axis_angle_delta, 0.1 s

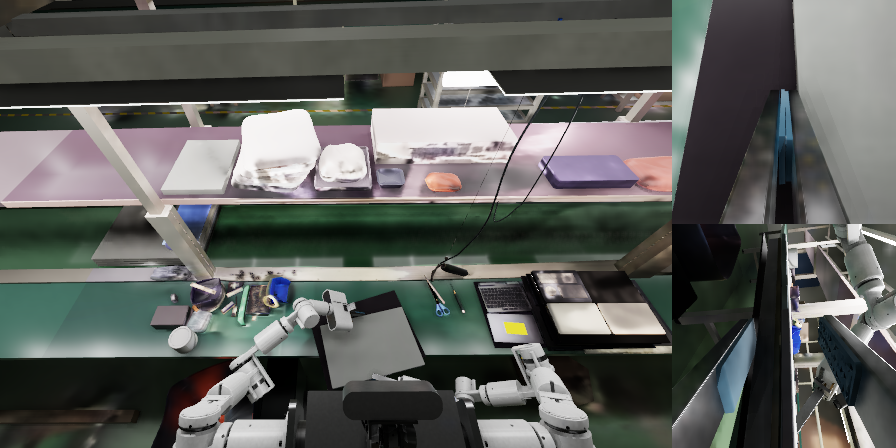R 222 -41 30, 29 95 -4, 5 3 100, 40. L 476 -2 26, 17 -73 -66, -98 -22 -1, 0. Camera -42 73 1251, 64 2 -77, 0 -100 -3

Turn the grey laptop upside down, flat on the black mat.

right position: 0.3 0.0 0.7; rotation: -0.33 0.94 -0.01 1.6; gripper: 3.5
